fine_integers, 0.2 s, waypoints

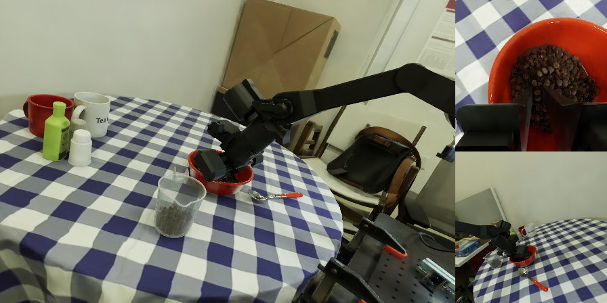R 569 -88 36, 46 -10 -88, -22 -98 0, 14. Camera 364 431 338, 32 -87 -38, -85 -44 29
56865,-8786,3641,29819,-3267,7437,1389

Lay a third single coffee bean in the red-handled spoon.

56991,-8831,3442,29817,-3133,7450,1451
